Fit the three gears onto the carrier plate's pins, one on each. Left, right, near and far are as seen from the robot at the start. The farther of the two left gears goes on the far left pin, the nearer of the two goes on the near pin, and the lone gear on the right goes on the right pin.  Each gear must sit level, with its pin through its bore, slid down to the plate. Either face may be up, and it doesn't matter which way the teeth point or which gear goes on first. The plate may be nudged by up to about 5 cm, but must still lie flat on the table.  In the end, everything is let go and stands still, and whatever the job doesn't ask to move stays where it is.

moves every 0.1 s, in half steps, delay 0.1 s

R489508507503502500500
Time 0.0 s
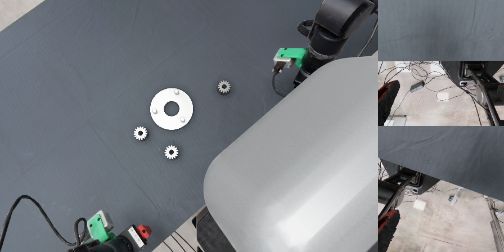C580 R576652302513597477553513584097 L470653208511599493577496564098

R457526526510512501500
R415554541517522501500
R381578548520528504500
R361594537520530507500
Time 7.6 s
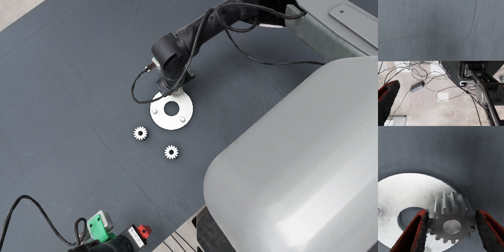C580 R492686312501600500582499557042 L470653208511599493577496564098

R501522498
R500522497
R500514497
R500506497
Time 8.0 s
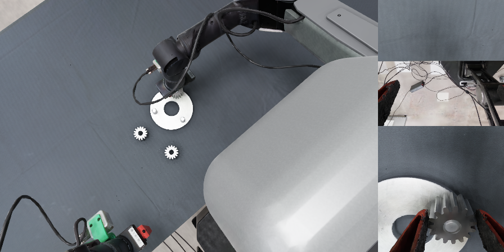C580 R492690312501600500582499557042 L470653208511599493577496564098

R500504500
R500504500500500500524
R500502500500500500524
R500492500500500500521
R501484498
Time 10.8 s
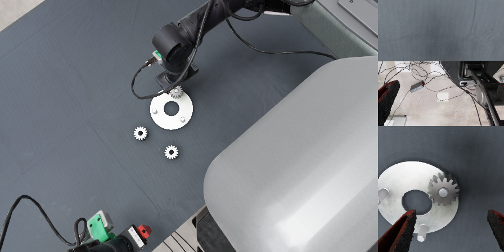C580 R496674313501600499582500558065 L470653208511599493577496564098

R576412556
R576412556
R574412555
R575412553
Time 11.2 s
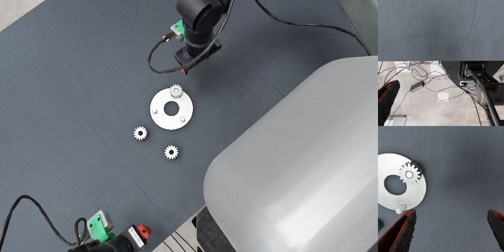C580 R510657322501600499582499558065 L470653208511599493577496564098

R575412553
R575410553
R547446534
R517482517
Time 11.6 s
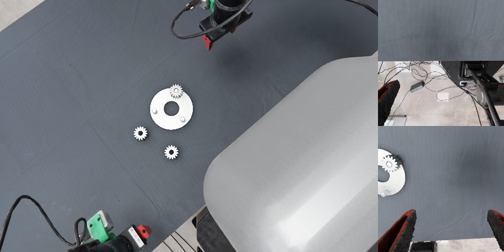C580 R523640331501600500582499557065 L470653208511599493577496564098

hold
R498502496
R498502496
R498502496
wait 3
L496502507
L487510528
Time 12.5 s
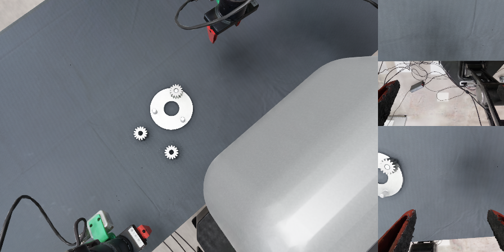C580 R524639333501600501582499557065 L470653208511599493577496564098

L476520559502498501500
L471530590505498504500
L471540614505498504500
L476550634502498504500
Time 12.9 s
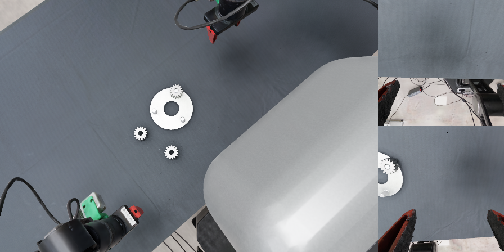C580 R524639333501600501582499557065 L464656217509599494575497566098

L485556647502500504500
L499562656505502504500
L513564655505502504500
L525564647503500503500
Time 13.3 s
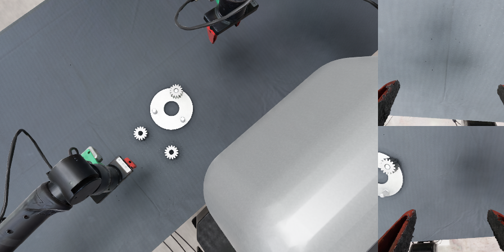C580 R524639333501600501582499557065 L457668248504600498571499570098

L538560637503502503500
L544552621503502503500
L548544601
L543534576502502501500
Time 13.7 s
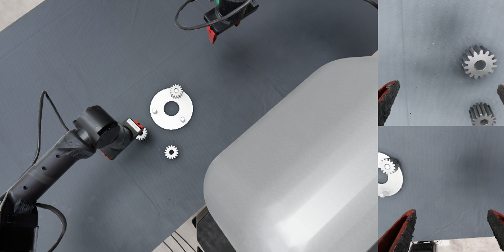C580 R524639333501600501582499557065 L460678272500600500570500572098

L534522547
L522510521
L509504505
hold
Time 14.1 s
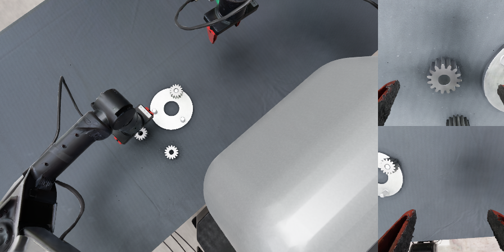C580 R524639333501600501582499557065 L465681280500600500571500571098

hold
hold
L501514496500500500468
L502524491500500500468
L504530485498500499480
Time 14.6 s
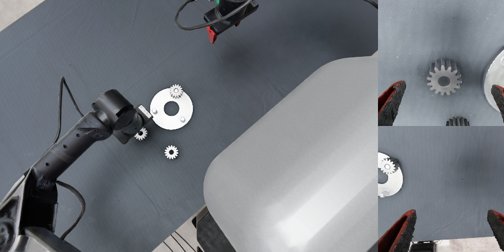C580 R524639333501600501582499557065 L465683280500600501571500570077

L503524490
L501524493
L500528497
L500532497
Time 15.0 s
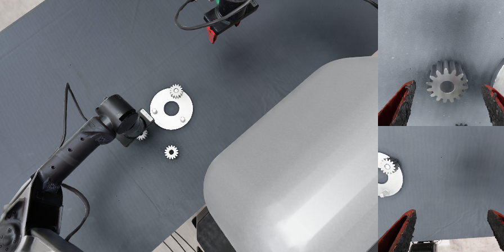C580 R524639333501600501582499557065 L466687279500600500571500571066

L503522497500502500460
L504510498500502500460
L503502500500502500460
L502502501500500500460
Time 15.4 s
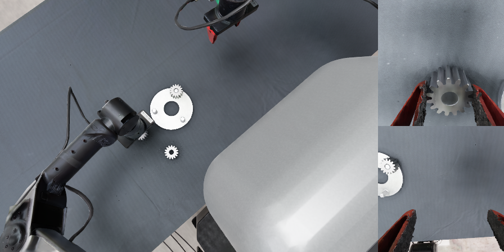C580 R524639333501600501582499557065 L465691279500600500571500571042

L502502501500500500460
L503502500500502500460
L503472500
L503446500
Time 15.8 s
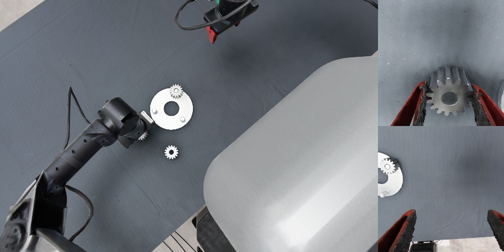C580 R524639333501600501582499557065 L465691279500600500571500571042

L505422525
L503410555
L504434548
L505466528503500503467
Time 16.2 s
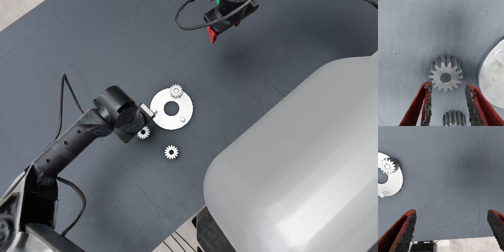C580 R524639333501600501582499557065 L467680281501600499571500571034

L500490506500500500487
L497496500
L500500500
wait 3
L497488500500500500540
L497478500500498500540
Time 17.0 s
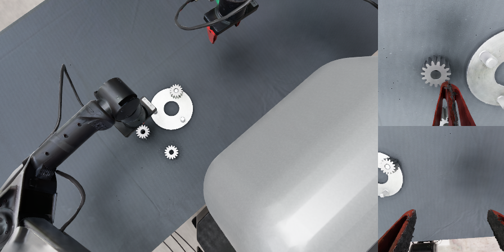C580 R524639333501600501582499557065 L468677284500600500571500570000

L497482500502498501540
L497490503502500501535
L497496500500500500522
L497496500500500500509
